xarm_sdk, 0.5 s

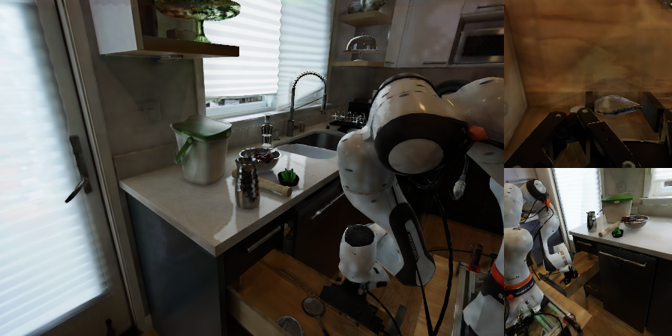R 303 38 -290, -1 -17 -99, 100 -2 -1, 51. Camera 170 666 428, 62 -70 -36, -75 -66 1
arm.set_servo_cartesian([303.0, 37.6, -289.8, -179.5, 9.7, 89.0])
arm.set_gripper_position(495)

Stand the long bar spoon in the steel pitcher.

arm.set_servo_cartesian([283.1, 48.4, -127.5, -167.7, 23.0, 110.7])
arm.set_gripper_position(106)
